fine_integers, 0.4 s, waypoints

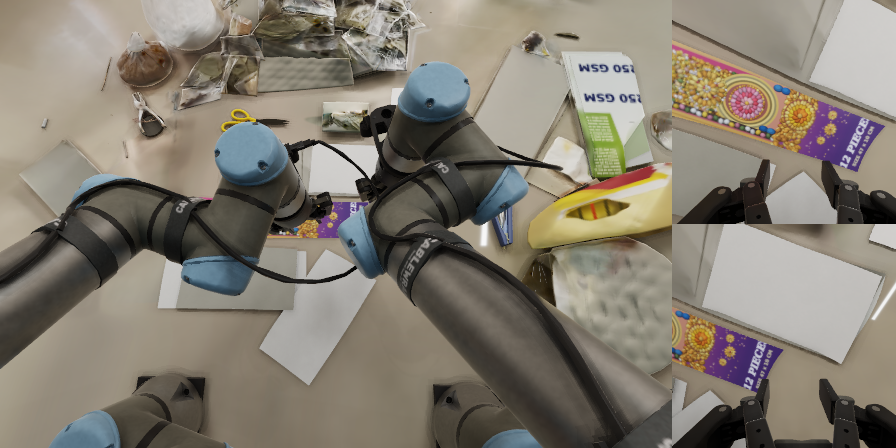R 447 -134 88, -3 8 -100, 34 -94 -8, 55. L 383 31 87, 2 -8 -100, 34 -94 8, 56. Camera 216 -56 709, 26 3 -97, 2 -100 -3
44678,-13355,8780,-30134,-5359,240,5503,38302,3096,8682,30113,5326,148,5566

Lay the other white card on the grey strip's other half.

35237,-8591,8421,-28613,-11228,476,5520,21740,4906,8598,28588,11146,418,5520
